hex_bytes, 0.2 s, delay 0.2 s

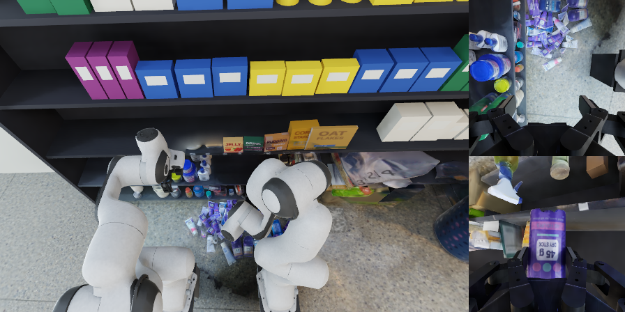R 131 1154 547, 51 37 78, -85 8 51, 49. L -275 931 497, 2 100 2, 4 2 -100, 85. Camera 1250, 0 83 56, 100 0 0

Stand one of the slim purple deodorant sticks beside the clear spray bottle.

78D8998907197CB7D3E5D800800800800800800003
